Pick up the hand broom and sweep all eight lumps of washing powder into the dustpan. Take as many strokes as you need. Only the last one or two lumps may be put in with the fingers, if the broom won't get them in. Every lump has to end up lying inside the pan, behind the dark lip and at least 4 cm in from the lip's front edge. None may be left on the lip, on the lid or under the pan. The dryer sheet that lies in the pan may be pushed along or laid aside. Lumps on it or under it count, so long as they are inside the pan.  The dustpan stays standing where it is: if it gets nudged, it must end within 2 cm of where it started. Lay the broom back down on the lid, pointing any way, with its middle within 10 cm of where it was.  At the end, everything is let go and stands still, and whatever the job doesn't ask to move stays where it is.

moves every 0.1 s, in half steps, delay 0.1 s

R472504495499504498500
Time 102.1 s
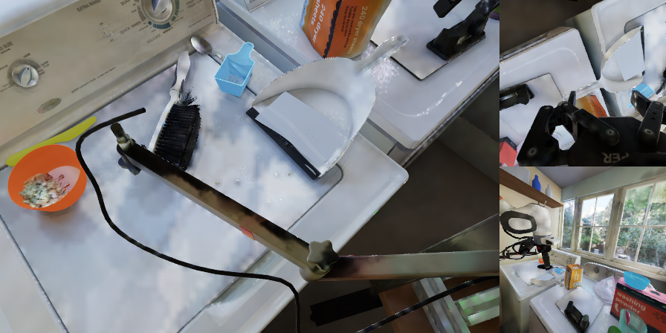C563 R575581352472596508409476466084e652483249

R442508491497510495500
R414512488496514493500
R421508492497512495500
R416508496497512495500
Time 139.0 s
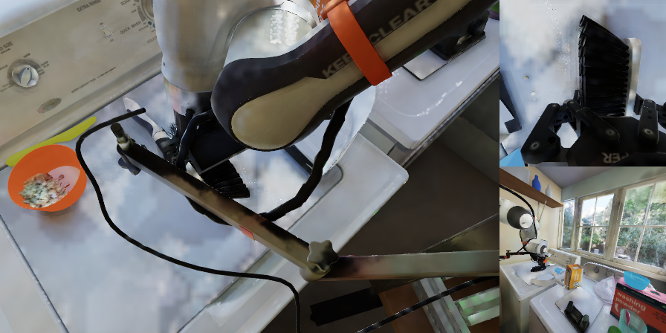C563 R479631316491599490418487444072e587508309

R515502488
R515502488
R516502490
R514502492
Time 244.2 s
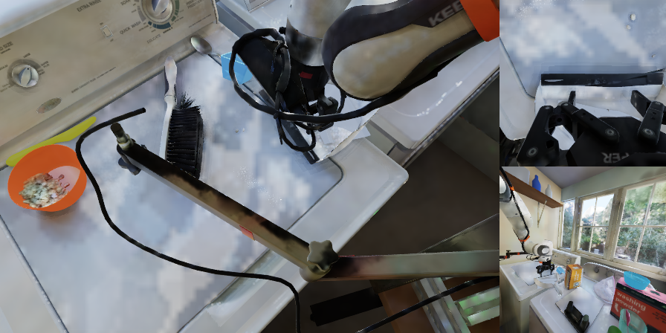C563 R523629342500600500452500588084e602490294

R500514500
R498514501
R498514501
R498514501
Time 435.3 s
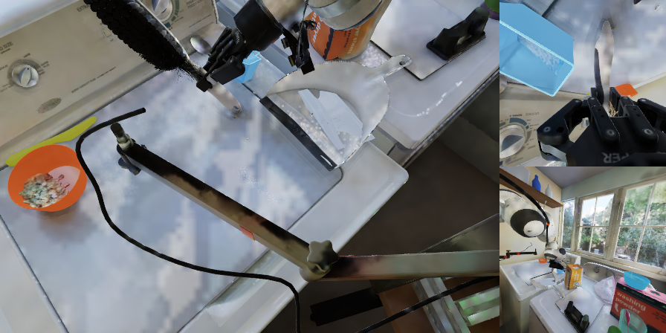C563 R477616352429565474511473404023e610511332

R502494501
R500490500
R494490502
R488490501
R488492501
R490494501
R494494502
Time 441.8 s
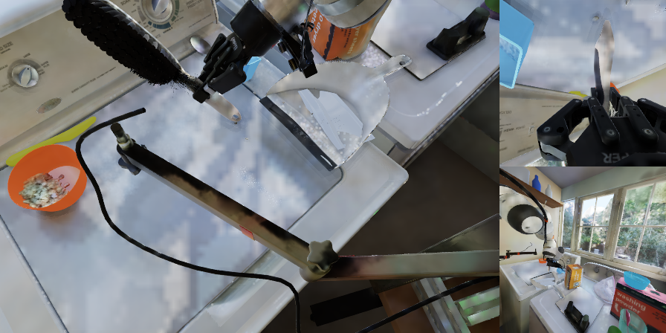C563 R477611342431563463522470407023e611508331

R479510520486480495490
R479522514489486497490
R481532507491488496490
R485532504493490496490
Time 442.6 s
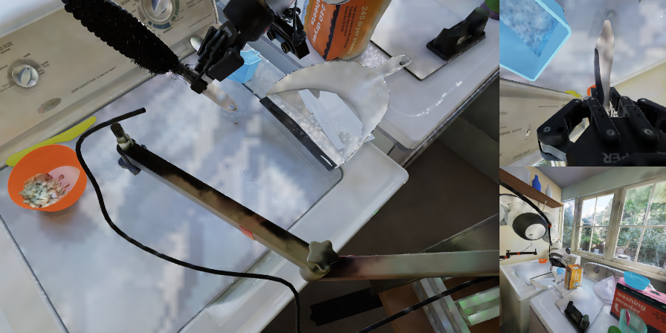C563 R475612346435560453533466412023e609514334

R492532502497496495490
R493530504497496495490
R493528504497496495490
R493526504498496494490
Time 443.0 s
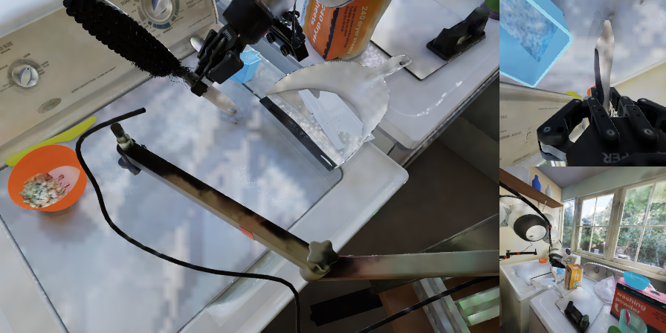C563 R475613346435559452533465412023e608514335

R495524503498496494490
R495524503498496494490
R495524503498496494490
R494520502497498495490
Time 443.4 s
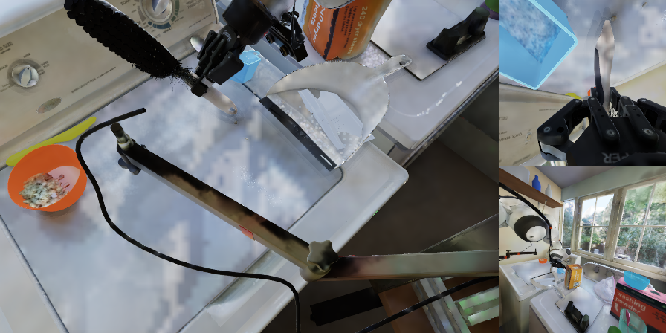C563 R475614346436560452533465412023e608515335

R494514502
R496506501
hold
hold
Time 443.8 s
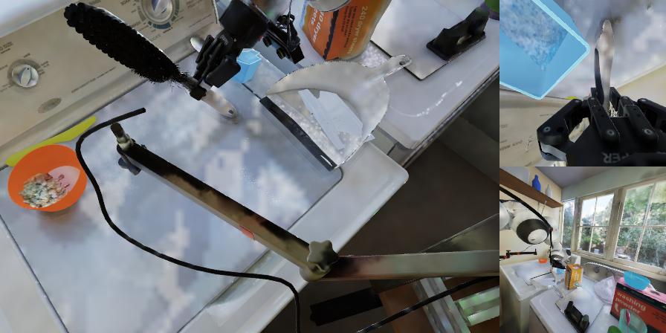C563 R474617346438560451533463413023e606517336

hold
R503498497
R503498497
R503498497
R503498497
R503498497
R503498497
R503498497
R503498497
R503498497
R503498497
R503498497
R503498497
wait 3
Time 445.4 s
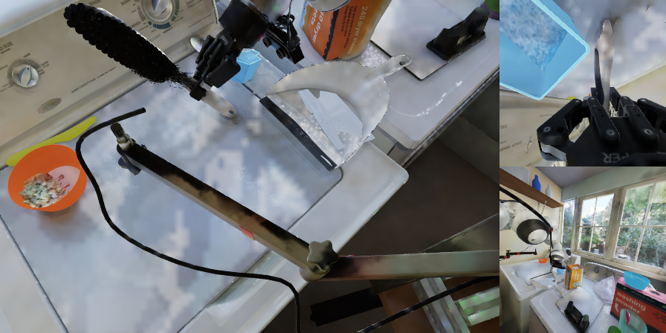C563 R474617346438560450533463413023e606517336

hold
R501498504
R499498504
hold
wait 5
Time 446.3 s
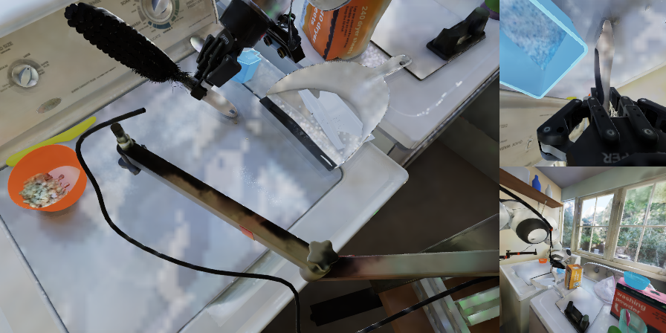C563 R474616346438561450533463413023e606517335

hold
R498502499
R499504498
R498506494
R500506492
R502506485
R504504482
R505504480
R509504479
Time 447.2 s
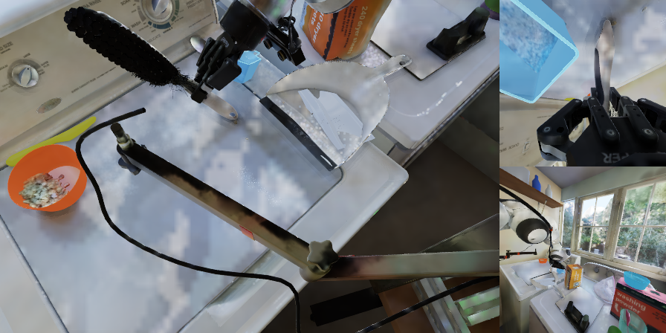C563 R474617344438560450533463413023e607517335

R511504478
R513504478
R513502478
R511502478
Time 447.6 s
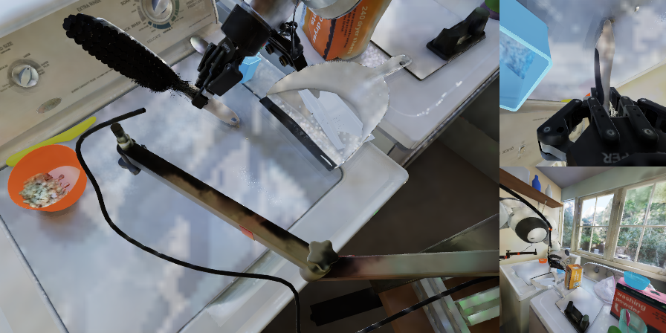C563 R475617341438560450533461414023e607516335

R510502485
R508502485
R508500485505498503490
R509500487505498505490
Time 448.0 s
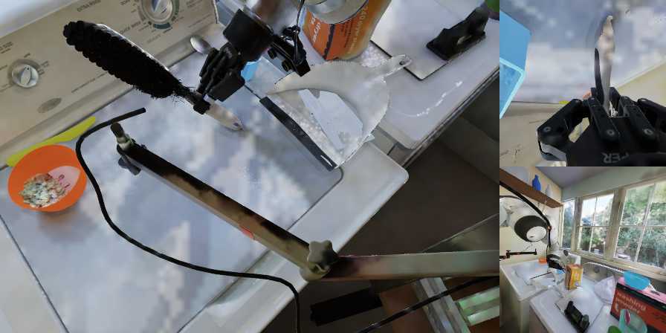C563 R476617339438561450532461414023e608515334

R506500492505498505490
R505500497505498505490
hold
hold
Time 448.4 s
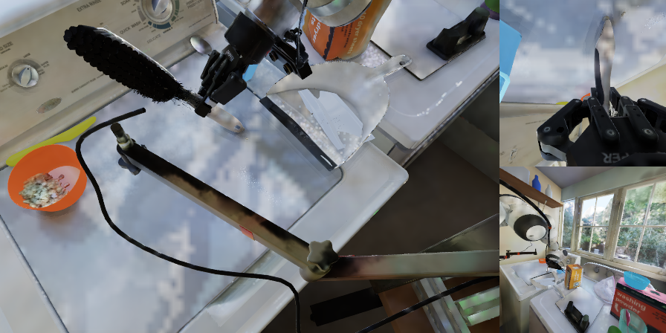C563 R477617337438561450533462414023e608514334

hold
hold
hold
hold
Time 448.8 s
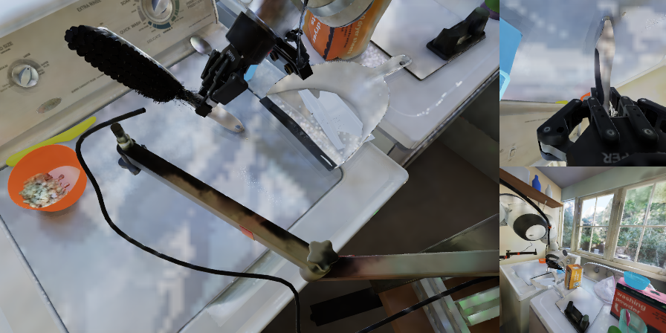C563 R477617337438560450534463413023e609514334

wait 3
R498492501
R498480501
R498478507501508498490
R499476511503514497490
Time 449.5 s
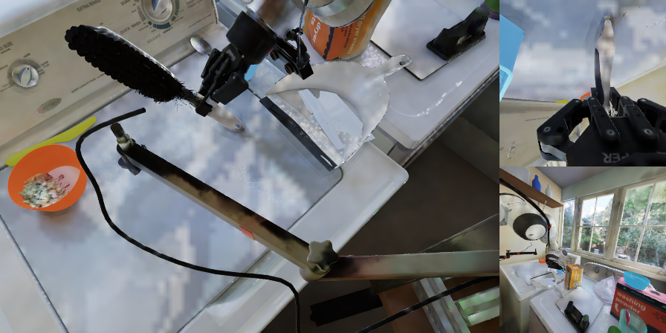C563 R477616338437561451534464413023e609513334

R502480516507520496490
R507484517509524495490
R509486518511528495490
R509488518511528495490
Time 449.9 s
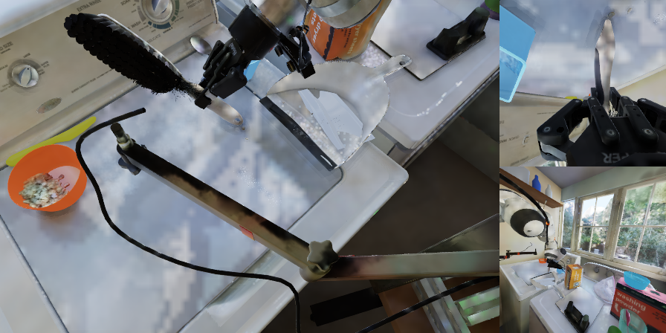C563 R477615341433563461524469408023e609510332

R509488518511528495490
R507486519509528495490
R504490515507524496490
R504494514505518497490
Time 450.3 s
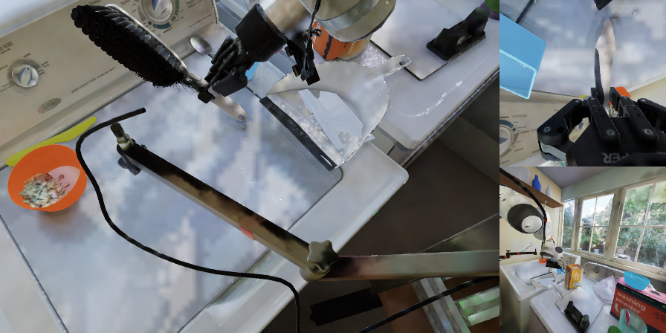C563 R479615345430567476509475404023e610507329

R500494506501512498490
R494498502500506500490
R489500499
R486498495
